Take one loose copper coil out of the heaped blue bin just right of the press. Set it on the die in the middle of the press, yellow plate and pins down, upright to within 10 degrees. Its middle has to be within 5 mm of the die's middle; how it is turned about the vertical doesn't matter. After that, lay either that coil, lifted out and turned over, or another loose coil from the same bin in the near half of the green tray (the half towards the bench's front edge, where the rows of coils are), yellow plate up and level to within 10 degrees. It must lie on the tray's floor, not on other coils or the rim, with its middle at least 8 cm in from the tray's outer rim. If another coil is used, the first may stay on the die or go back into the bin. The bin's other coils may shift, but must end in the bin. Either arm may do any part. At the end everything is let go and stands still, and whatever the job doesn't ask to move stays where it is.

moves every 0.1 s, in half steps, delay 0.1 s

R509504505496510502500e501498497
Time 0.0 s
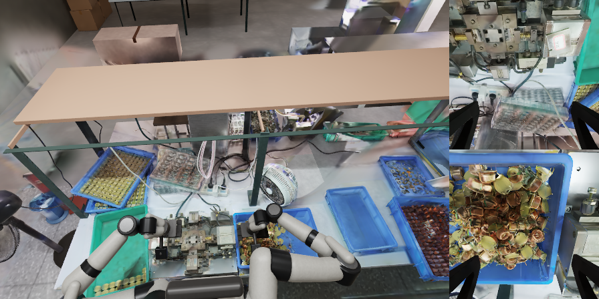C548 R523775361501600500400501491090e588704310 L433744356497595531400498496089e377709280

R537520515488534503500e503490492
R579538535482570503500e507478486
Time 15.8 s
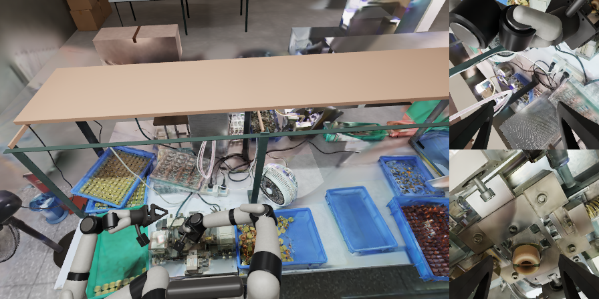C548 R451793368500600500413500548064e528699350 L431725366573557538436577507061e378723276

hold
hold
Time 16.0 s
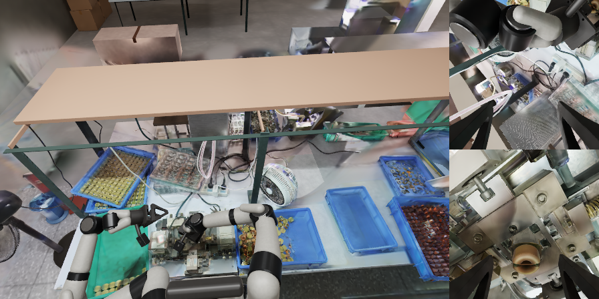C548 R451793368500600500413500548064e528699350 L431725366573557538436577507062e378723276

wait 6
R498506501500500500487
R497510499500500500487
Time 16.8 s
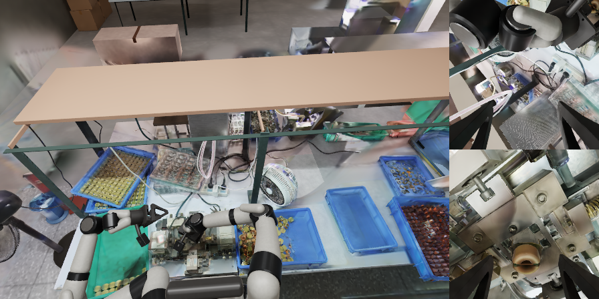C548 R451793368500600500413500548058e528699350 L431725366573557538436577507062e378723276

R500508500500500500460
R498506496500500500468
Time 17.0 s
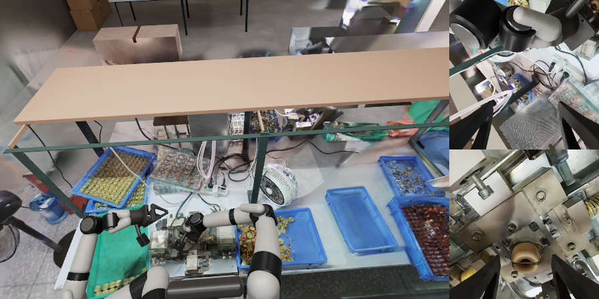C548 R451793369500600501413500549043e528699350 L431725366573557538436577507062e378723276

R498506494500500500481
R498506496500500500491
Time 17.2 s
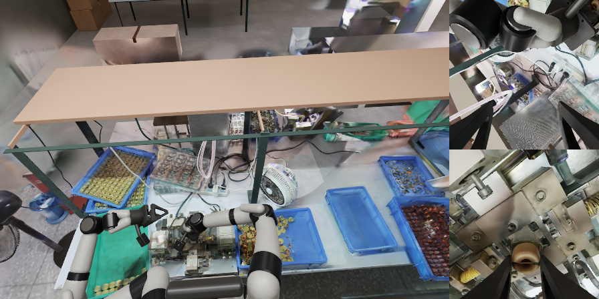C548 R451793369500600501413500549028e528699350 L431725366573557538436577507062e378723276

R500506496500500500491
R500506496500500500491
R501494497
R503482497
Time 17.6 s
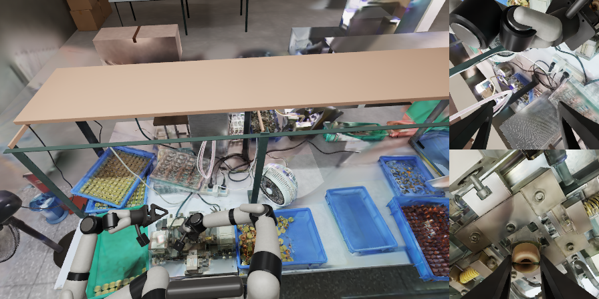C548 R451793368500600501413499549028e528699350 L431725366573557538436577507062e378723276

R502464499490502513490
R503454503480504525490
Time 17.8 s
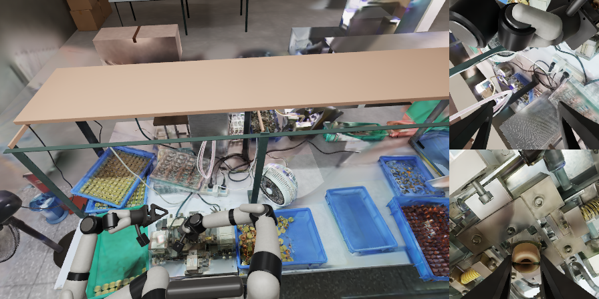C548 R450790366497600498412498547028e530698349 L431725366573557538436577507062e378723276

R511452517477506533490
R516460513477506533490
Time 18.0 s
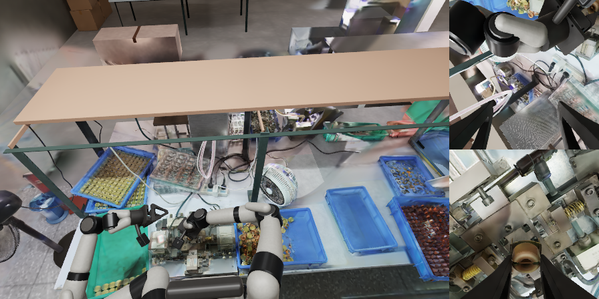C548 R449785368487599493413492549028e534698349 L431725366573557538436577507062e378723276

R512460504475504534490
R507456506475504534490
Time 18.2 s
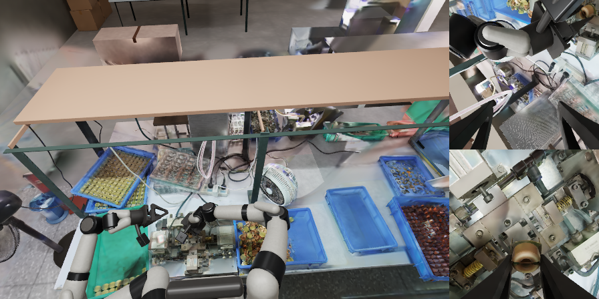C548 R450780368473595483415485551028e542699347 L431725366573557538436577507062e378723276

R508456510477504533490
R508458510477504533490
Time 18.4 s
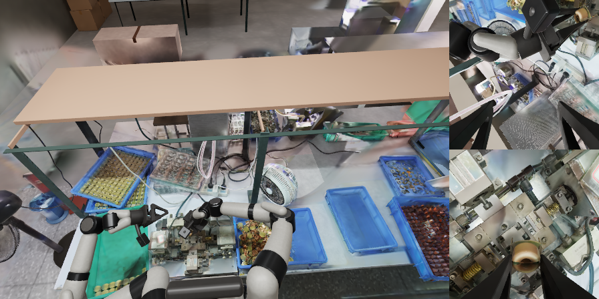C548 R450776369464591478417480552028e546700346 L431725366573557538436577507062e378723276

R509460511477504533490
R510460513475504534490
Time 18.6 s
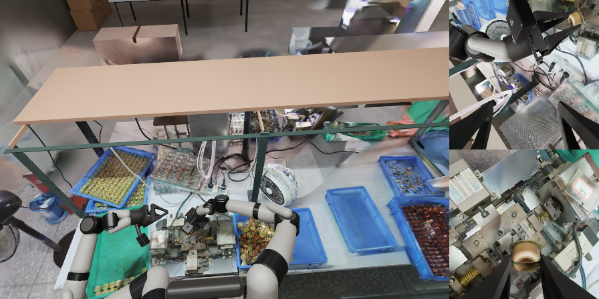C548 R450772369454584471420475554028e549702345 L431725366573557538436577507062e378723276

R508458510475504534490
R508458510474504532490
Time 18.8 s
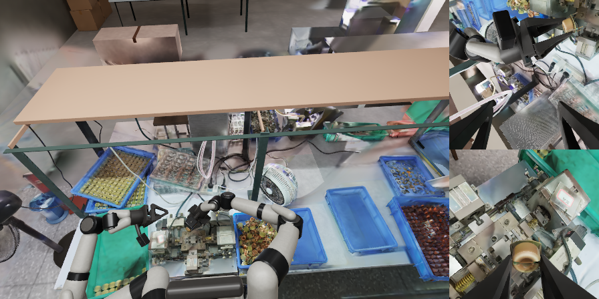C548 R450766371441572463425468558028e553705344 L431725366573557538436577507062e378723276

R506458508476504531490
R504458509477504533490
